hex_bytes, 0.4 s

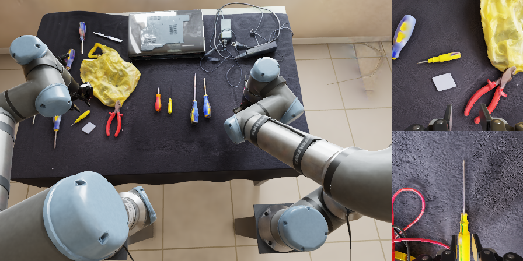R 197 918 410, 0 100 0, -89 0 -45, 21. L -400 801 389, 0 100 0, 82 0 57, 36. Camera 953, 0 94 35, 100 0 0

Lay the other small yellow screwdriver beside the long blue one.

7F87FC85C800800800FFF800800800800800800970
